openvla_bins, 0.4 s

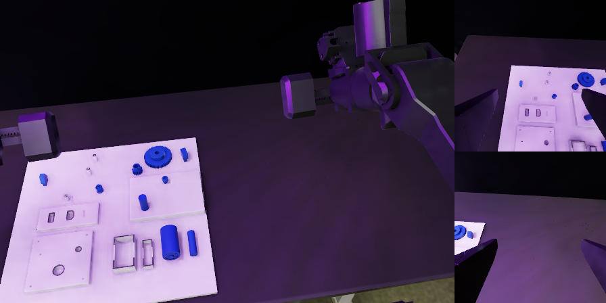R 160 -101 659, -18 -14 97, 97 -16 15, 85. L -329 -15 596, -15 -12 98, 98 -16 13, 86. Camera 706, 0 -67 -75

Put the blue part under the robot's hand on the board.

128 128 128 128 128 128 253 141 127 150 118 131 127 140
